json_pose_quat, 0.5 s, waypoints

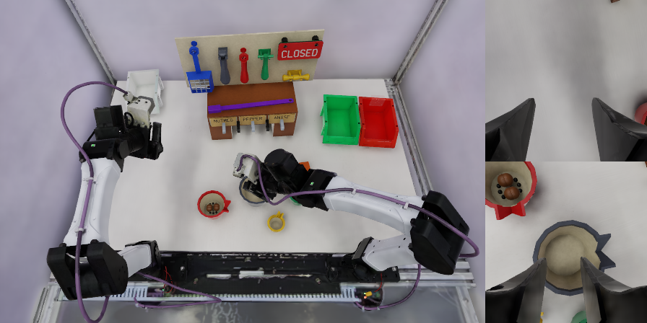R 215 7 134, 37 68 -63, 92 -33 18, 36. L 312 305 201, 68 -19 -71, -26 -96 1, 57. Camera -166 14 957, 49 3 -87, 1 -100 -3
{"right": {"position": [0.215, 0.007, 0.134], "rotation": [0.174, -0.716, -0.551, -0.393], "gripper": 0.036}, "left": {"position": [0.312, 0.305, 0.201], "rotation": [0.055, 0.916, -0.121, 0.378], "gripper": 0.057}}

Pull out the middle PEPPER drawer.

{"right": {"position": [0.356, 0.005, 0.142], "rotation": [0.088, -0.875, -0.240, -0.412], "gripper": 0.037}, "left": {"gripper": 0.058}}
